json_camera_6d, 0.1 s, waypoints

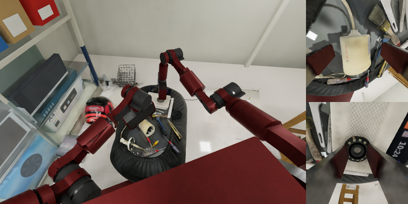R 50 -24 929, -2 66 75, -1 -75 66, 32. L -46 115 792, 17 53 83, 77 -60 23, 86. Base. Head -20 49. Camera 730, 2 -66 -75
{"right": {"position": [0.050, -0.024, 0.929], "rotation": [-1.000, -0.005, -0.020, -0.009, -0.751, 0.661], "gripper": 0.032}, "left": {"position": [-0.046, 0.115, 0.792], "rotation": [-0.619, -0.597, 0.510, 0.767, -0.600, 0.229], "gripper": 0.086}, "base": [0.000, 0.000, 0.000], "head": [-0.346, 0.858]}

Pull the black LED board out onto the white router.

{"right": {"position": [0.048, -0.022, 0.932], "rotation": [-1.000, -0.012, -0.024, -0.007, -0.748, 0.664], "gripper": 0.000}, "left": {"position": [-0.052, 0.105, 0.772], "rotation": [-0.624, -0.586, 0.517, 0.762, -0.603, 0.237], "gripper": 0.085}, "base": [0.000, 0.000, 0.000], "head": [-0.344, 0.855]}
